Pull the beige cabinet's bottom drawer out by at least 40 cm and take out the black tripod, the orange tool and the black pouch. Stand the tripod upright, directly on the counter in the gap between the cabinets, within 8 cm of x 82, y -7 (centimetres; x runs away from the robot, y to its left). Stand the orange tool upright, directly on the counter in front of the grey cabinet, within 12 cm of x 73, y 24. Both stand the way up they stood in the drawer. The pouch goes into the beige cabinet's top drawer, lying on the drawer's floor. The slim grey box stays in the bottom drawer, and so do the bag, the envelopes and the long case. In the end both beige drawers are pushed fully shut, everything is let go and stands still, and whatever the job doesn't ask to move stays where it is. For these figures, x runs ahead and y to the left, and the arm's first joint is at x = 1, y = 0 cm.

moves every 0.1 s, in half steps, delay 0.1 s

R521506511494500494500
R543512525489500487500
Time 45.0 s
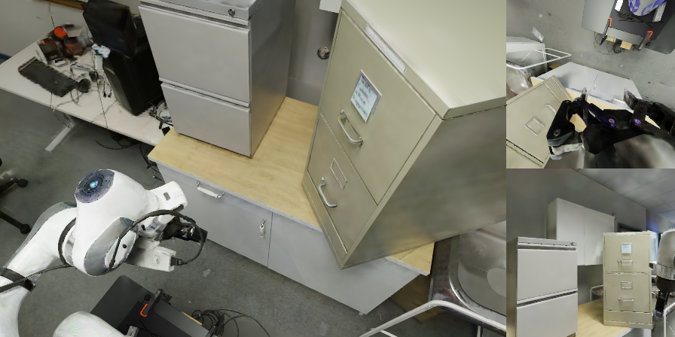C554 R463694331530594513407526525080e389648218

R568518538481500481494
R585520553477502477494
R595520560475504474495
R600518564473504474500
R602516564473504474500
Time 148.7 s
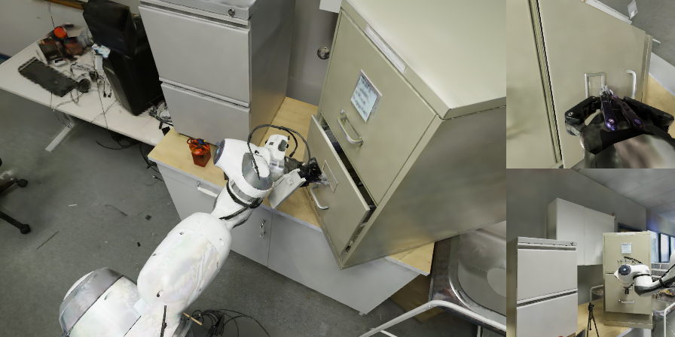C554 R560696381586550512451587491000e455635269

R541480510500494500500
R539480510500494500500
R537480510
R537480510
R537480510
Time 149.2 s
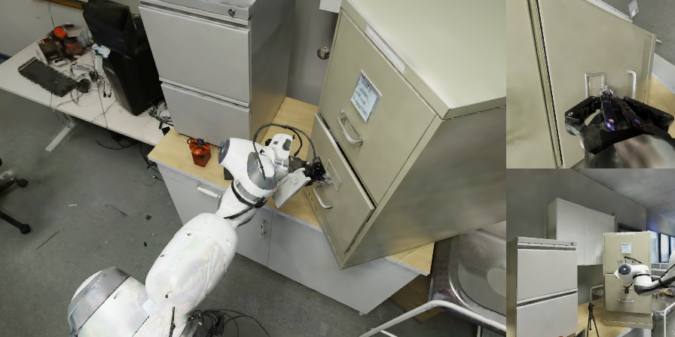C554 R563696382586550512451586491000e457637269

R537480510
R537480510
R537480510
R537480510
R539480510
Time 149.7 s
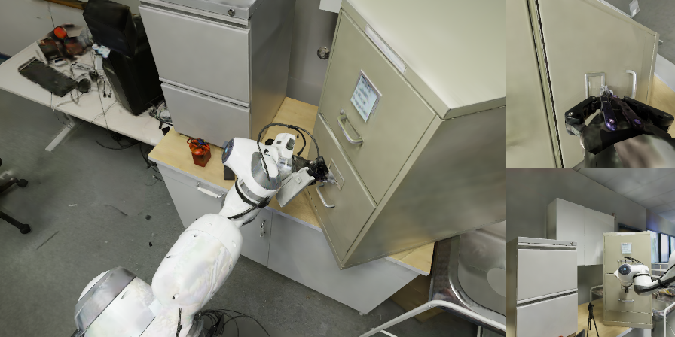C554 R565696383586550512451586491000e459638270

R539480510
R539480510
R537480510
R536480508
R536480508
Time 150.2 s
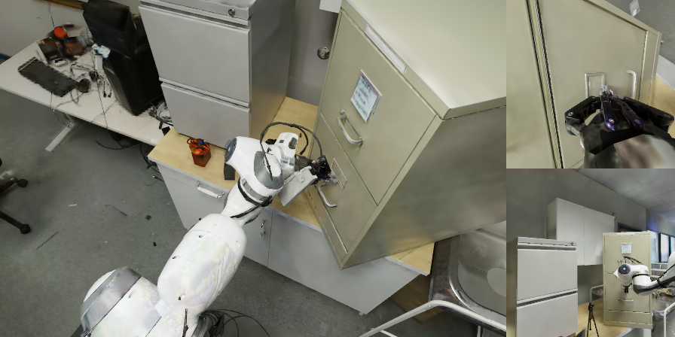C554 R566696383586550512451586491000e461639270

R536480508
R536480508
R536480508
R536480508
R536480508
R536480508
R536480508
R510466503502496500514
R484452497504496498507
R484450495504496498505
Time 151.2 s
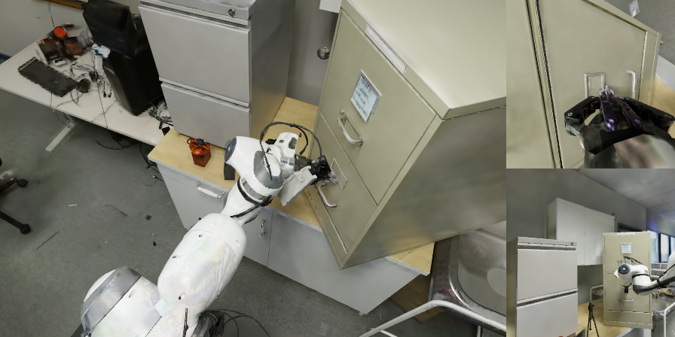C554 R566696383585551512450586491006e460638270

R465438488504498498505
R441440478502500498509
R421444475500500498506
R410426471498500494509
R406414470499498490509
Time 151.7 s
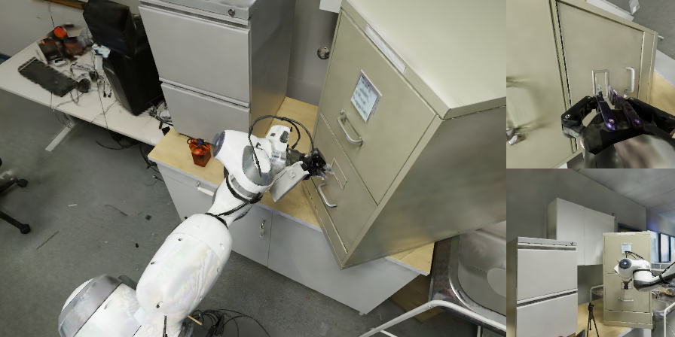C554 R558686382586549514451587494016e455635266

R427396474499496484522
R449386475499494480514
R473374480501490478523
R485364483503484476516
R491362483503482478518
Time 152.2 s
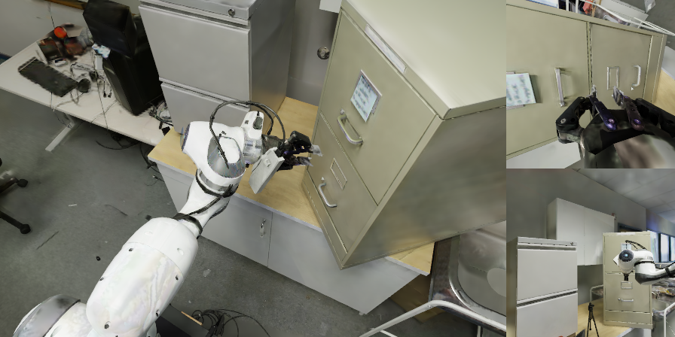C554 R547664381591537518463593495044e445631258

R495358482501482478510
R495370486501484480515
R493384490499486480507e490502467
R492426496497488486506e485498481
R492458502494492492500
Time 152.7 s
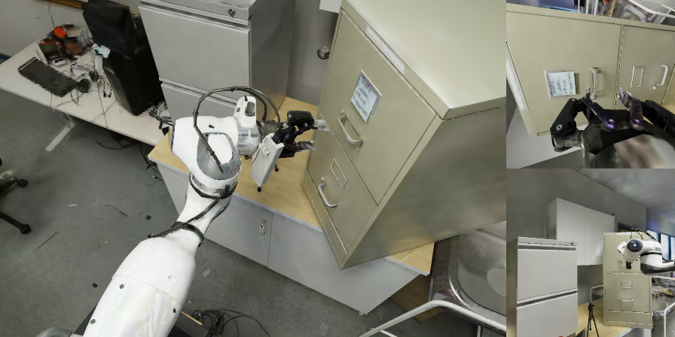C554 R547641378593525526475597497064e447633249

R492482506494492496500
R494490508494494496500
R494490508494494496500
R494490508494494496500
R496492506496496498500
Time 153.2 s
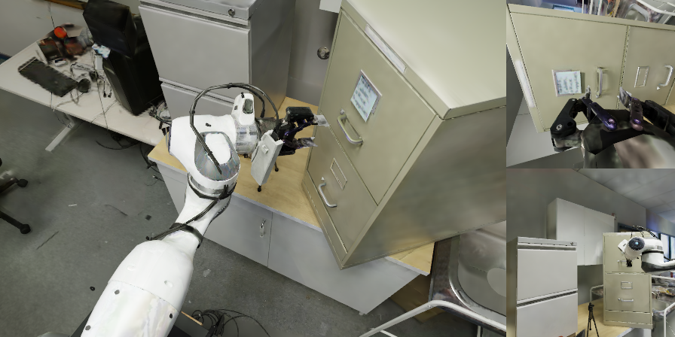C554 R547638378593523528477597496064e446633248

R498498504
hold
hold
hold
hold
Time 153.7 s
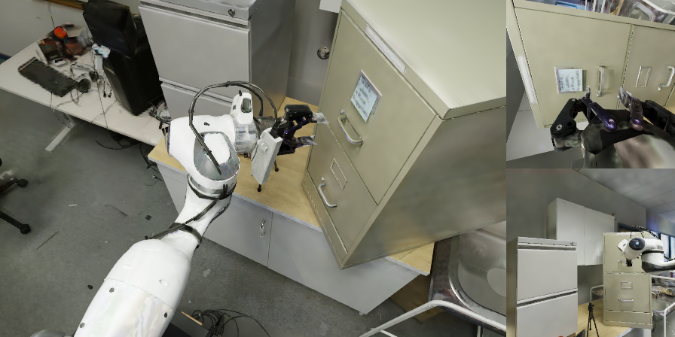C554 R546637378593522529479598494064e444633248

hold
hold
hold
hold
hold
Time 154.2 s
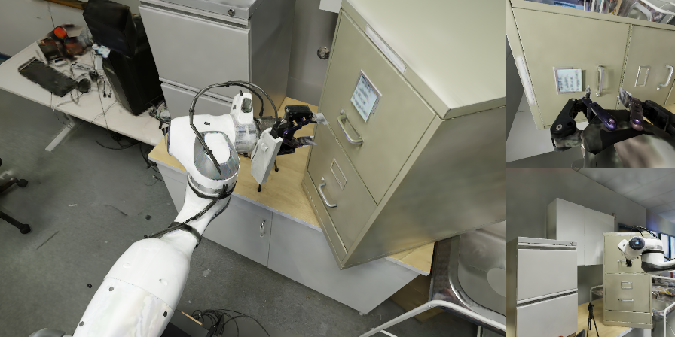C554 R546637378593522529478597494064e444633249

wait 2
R518504503500496500500
R536510508500492502500
R553514511500488504495
R565518514502488504495
R565518518502486504493
R563518524502486504500
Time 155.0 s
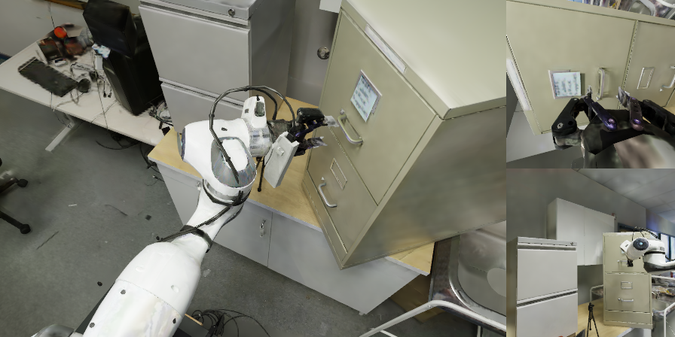C554 R553639379591524534477597494059e446633249

R552514527500490504490
R542512527500494502493
R534510528500496502486
R530510530500498500492
R521508523498498500460
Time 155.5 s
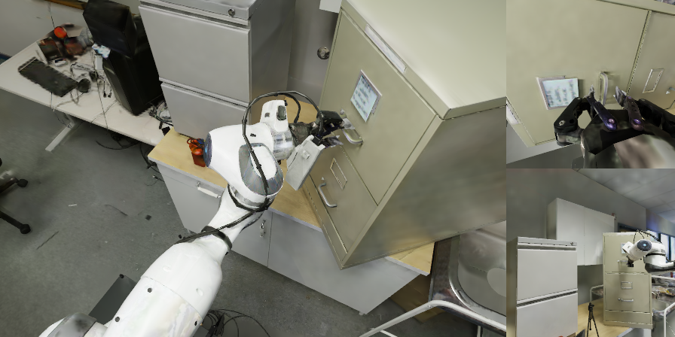C554 R562641381589525539475597493046e450634252

R513506519498500500460
R505506514498500500460
R503506512500500500465
R503508510500500500474
R503502510500500498483
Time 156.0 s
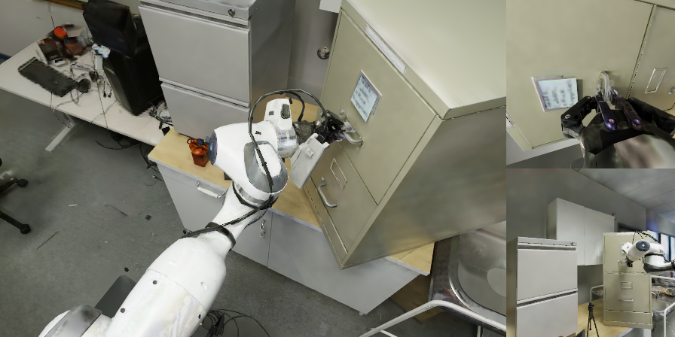C554 R564642382588526539475596493015e451634255

R504498508500500498488
R504498508500500498488
R504498508500500498488
R504498508
R504498508
R504498508
R504498508
R498498508
R490498505
R472498500
R456498493
R429498486
R407498478
R391498474
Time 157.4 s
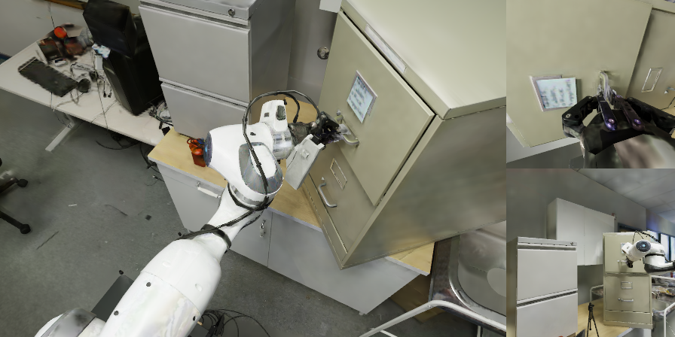C554 R560642381588526539475596492013e449634252

R382498471
R385498473
R382498471506496500490
R378498471506496500490
R376498471506496498490e483526417
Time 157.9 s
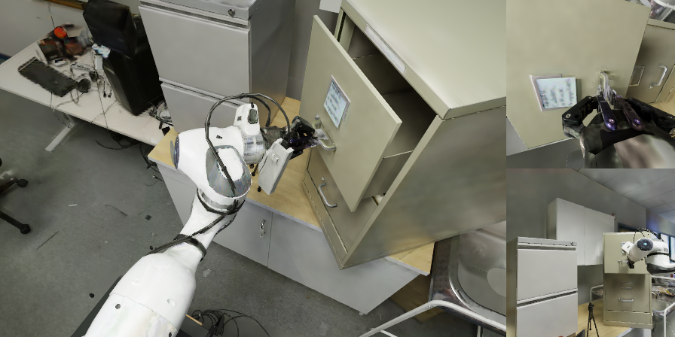C554 R546642377589527537475596491013e444634243

R370498468506496498490
R366498466506496498490
R368498466506496500490
R366498466506496500490
R364498466506496500490
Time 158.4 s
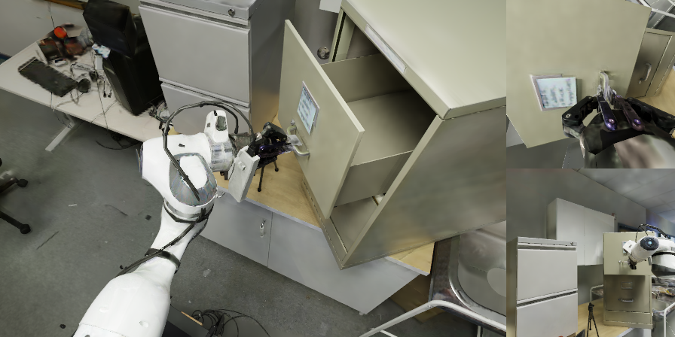C554 R529642372589526537475596490013e441636234

R366498466506496500490
R364498466506496500490
R362498464506496500490
R364498466506496498490
R364498464506496498490
